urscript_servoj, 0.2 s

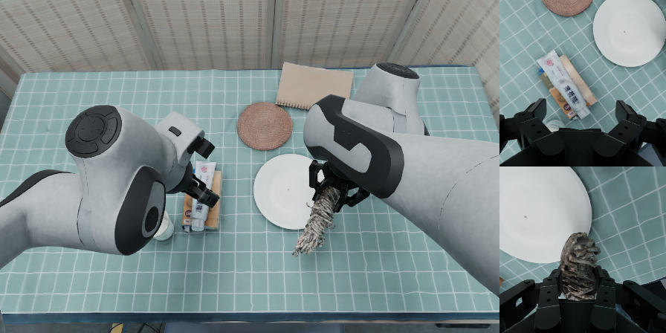R joints 11 17 -4 -121 15 116 -23, 468 -148 117, -39 17 -91, -41 -91 1, 36. L joints -24 -12 12 -150 -10 149 -15, 456 134 202, 17 -17 -97, -56 -83 5, 85. Camera 223 -6 860, 39 5 -92, 7 -100 -2
servoj([0.1833, 0.3016, -0.0682, -2.1146, 0.2620, 2.0215, -0.4026]) # right
rq_move(147) # right
servoj([-0.4253, -0.2125, 0.2163, -2.6193, -0.1758, 2.6079, -0.2679]) # left
rq_move(0) # left

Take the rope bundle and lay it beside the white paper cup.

servoj([0.2289, 0.2560, -0.0326, -2.1390, 0.3804, 2.0627, -0.1794]) # right
rq_move(255) # right
servoj([-0.5029, -0.3142, 0.2839, -2.6855, -0.2886, 2.6339, 0.0524]) # left
